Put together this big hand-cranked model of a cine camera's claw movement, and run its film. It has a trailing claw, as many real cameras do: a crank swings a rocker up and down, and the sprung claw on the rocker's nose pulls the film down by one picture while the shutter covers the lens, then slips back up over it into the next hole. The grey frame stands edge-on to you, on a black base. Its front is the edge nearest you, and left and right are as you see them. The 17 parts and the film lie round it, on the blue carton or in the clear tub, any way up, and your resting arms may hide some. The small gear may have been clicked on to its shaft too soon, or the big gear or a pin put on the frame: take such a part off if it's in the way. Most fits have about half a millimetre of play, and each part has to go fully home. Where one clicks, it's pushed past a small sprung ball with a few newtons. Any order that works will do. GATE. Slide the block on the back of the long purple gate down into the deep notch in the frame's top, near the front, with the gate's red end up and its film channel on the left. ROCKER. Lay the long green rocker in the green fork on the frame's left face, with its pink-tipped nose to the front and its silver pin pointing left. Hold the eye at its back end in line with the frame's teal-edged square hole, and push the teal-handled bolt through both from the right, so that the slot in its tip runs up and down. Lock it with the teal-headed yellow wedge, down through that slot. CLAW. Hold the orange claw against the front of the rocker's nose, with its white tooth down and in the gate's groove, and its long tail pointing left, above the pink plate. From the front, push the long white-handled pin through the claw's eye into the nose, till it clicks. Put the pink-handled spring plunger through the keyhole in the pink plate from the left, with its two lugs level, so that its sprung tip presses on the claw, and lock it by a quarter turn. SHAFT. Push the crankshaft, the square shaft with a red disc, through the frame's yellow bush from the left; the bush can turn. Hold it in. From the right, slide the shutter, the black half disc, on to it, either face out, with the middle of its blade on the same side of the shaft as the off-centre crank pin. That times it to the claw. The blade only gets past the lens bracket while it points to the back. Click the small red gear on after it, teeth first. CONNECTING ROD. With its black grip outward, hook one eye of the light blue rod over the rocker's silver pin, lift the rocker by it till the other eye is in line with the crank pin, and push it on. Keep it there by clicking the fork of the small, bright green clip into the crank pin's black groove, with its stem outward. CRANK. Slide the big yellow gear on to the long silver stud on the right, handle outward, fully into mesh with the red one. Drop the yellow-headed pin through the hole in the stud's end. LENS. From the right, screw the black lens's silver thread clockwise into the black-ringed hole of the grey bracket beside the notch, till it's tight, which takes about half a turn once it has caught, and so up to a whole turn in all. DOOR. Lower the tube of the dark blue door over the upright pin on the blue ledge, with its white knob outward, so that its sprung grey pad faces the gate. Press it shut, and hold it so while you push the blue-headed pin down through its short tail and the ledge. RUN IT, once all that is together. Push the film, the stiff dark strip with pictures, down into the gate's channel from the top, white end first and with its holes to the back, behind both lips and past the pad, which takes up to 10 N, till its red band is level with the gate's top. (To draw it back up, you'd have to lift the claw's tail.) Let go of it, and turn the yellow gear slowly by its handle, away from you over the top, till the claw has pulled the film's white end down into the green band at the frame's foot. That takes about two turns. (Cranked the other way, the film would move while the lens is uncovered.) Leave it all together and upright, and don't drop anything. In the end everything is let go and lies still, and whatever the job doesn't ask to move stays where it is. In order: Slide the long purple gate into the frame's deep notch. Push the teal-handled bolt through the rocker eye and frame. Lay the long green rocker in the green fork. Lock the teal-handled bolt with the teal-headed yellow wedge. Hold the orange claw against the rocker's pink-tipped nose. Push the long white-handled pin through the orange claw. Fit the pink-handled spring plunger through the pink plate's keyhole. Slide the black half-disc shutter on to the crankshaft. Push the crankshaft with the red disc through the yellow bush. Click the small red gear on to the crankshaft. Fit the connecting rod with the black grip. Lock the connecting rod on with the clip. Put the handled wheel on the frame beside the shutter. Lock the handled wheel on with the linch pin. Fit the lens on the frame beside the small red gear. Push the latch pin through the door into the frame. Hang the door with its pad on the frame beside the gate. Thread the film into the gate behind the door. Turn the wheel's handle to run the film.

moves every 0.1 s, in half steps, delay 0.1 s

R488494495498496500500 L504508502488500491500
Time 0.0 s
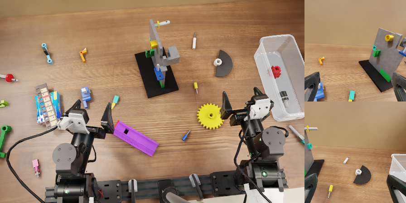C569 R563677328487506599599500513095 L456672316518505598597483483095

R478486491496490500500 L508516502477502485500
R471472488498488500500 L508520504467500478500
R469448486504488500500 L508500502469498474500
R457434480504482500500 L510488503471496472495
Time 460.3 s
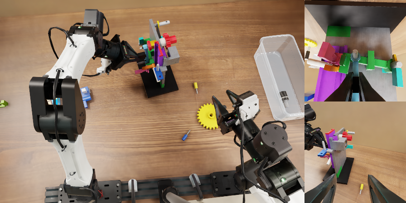C569 R544663318459515590591502541043 L484689366572567517473505596011

L502500502500500500508
L490498505
L484496507
L484496507
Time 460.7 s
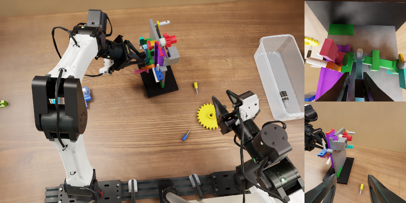C569 R544663318459515590591502541043 L486689365573566515475505597020

L486496505
L488498503
L468482500
L448466497502496502500
L428468494505498510500
L422474492507502518500
L419486488509506528500
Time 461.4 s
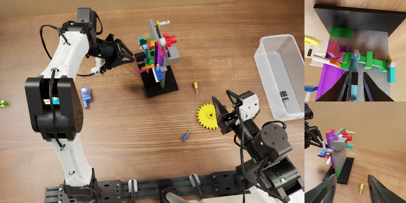C569 R544663318459515590591502541043 L476687363571569514471511595020

L412496489510508537500
L422504492510508537500
L418510492508510538500
L413514487504510542500
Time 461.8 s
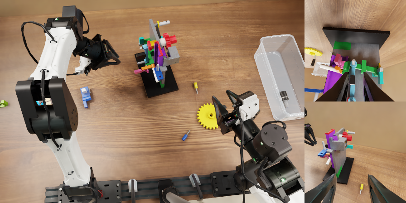C569 R544663318459515590591502541043 L464686362560579513472506596020

L418514490504508538500
L415520488502508540500
L409524483498508542500
L417520486498508540500
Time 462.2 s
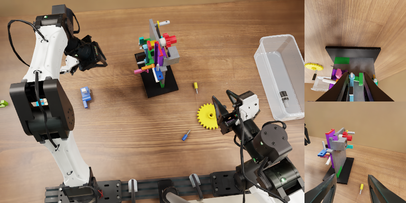C569 R544663318459515590591502541043 L453688360547588511473502596020

L411522485498508542505
L407524481496508544505
L415524482494508540500
L409522479494508540500
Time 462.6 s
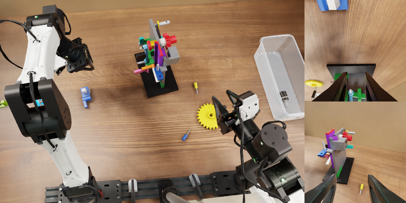C569 R544663318459515590591502541043 L441690358531594510474499597024

L405524479492508542500
L413522479492508540500
L409524477490508542505
L405526475490508544505
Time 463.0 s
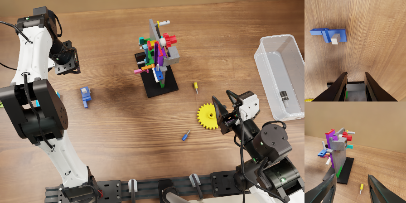C569 R544663318459515590591502541043 L429691356516598507476497597027

L411528475490506540500
L409534469488506539500
L408540461484506539500
L412540459482506539500
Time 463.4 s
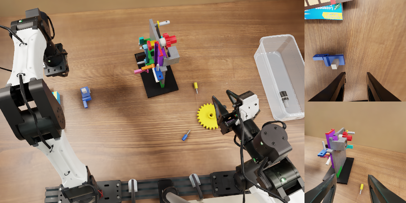C569 R544663318459515590591502541043 L417694354499600506477494597029

L408538457482506541505
L406538457482506541505
L412536455482506539500
L408534453482506539500
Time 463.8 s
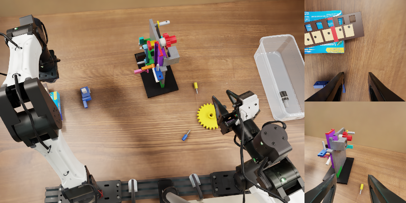C569 R544663318459515590591502541043 L404698351482598502478494597033

L408534451480506541500
L412530451480506539500
L412530451478506541500
L410530451478506541500
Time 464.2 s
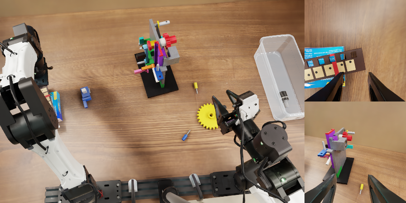C569 R544663318459515590591502541043 L392702348466594500480493598033

L426528452478504535500
L425530448476504535500
L425532450476504535500
L427532448474504533500
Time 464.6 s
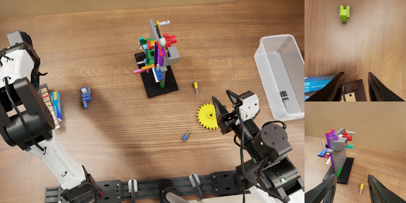C569 R544663318459515590591502541043 L380705346451587499482491598033

L446528451475504525500
L456524456475504523500
L462522460479504521500
L464522460479502519500
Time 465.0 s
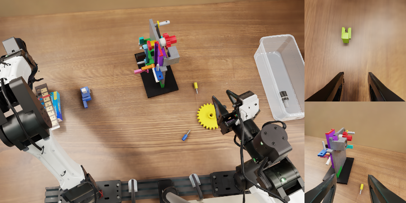C569 R544663318459515590591502541043 L372707343441581497483492598033

L470522458479500515500
L474520463479500513500
L478520465481500513500
L480520467481502513500
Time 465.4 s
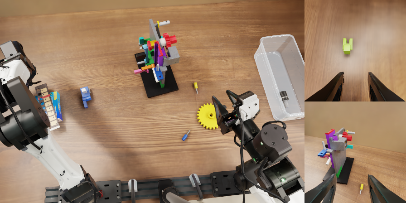C569 R544663318459515590591502541043 L368708342437578494484494598033

L482520465481500511500
L482520465481500511500
L486518467484500509500
L492518468484500507500
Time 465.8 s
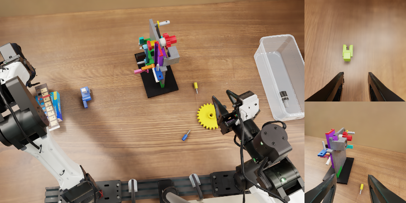C569 R544663318459515590591502541043 L365709341434575494484494599033

L498516470484500505500
L499516472486500505500
L499516472486500505500
L499516472486500505500
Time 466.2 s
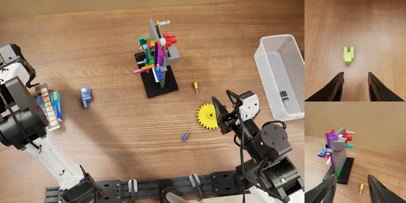C569 R544663318459515590591502541043 L365710340434574493485496599033

L499510478490500503500
L497504488494500504500
L498500494
hold
